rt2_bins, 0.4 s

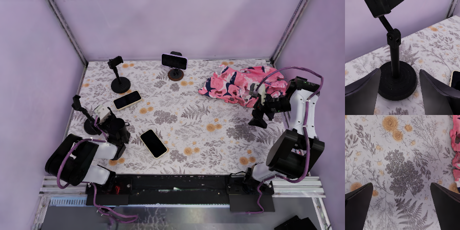R 259 -318 185, 28 65 -70, 92 -38 1, 86. L 277 371 135, 60 80 2, 80 -60 2, 57. Camera -185 -8 955, 50 3 -87, 1 -100 -3

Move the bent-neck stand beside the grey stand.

0 128 128 128 128 128 128 0 128 128 127 127 128 129 88
